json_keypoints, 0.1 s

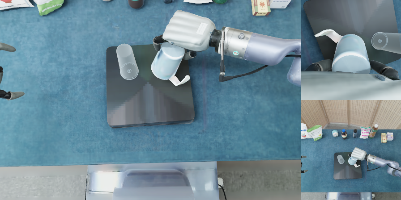R 422 -52 165, -19 22 -96, 22 96 18, 64, tips -23 87 119, -44 143 132, -35 75 73, -49 70 65, -64 71 56. L 352 340 196, 37 -63 -68, 92 14 37, 96, tips 14 71 135, 28 158 140, 37 67 97, 46 70 74, 63 69 66. Camera 147 2 700, 26 0 -97, 1 -100 0
{"right": {"points": [444.7, -78.4, 279.8, 413.0, -92.8, 157.5, 431.6, -11.7, 172.3], "thumb": [-22.9, 86.8, 119.0], "index": [-43.6, 143.2, 131.7], "middle": [-34.6, 74.8, 73.1], "ring": [-49.1, 70.1, 64.8], "little": [-63.7, 71.5, 55.8]}, "left": {"points": [307.1, 415.7, 278.1, 404.9, 348.6, 217.3, 298.3, 332.2, 174.6], "thumb": [14.4, 70.7, 134.7], "index": [27.7, 158.2, 140.3], "middle": [37.2, 66.5, 97.1], "ring": [46.2, 69.8, 73.8], "little": [62.8, 69.2, 66.3]}}

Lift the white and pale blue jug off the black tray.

{"right": {"points": [471.2, -102.8, 279.8, 430.8, -71.7, 169.4, 446.1, -38.0, 180.1]}, "left": {"points": [350.2, 377.2, 273.5, 440.2, 295.1, 219.4, 330.5, 279.1, 185.4]}}
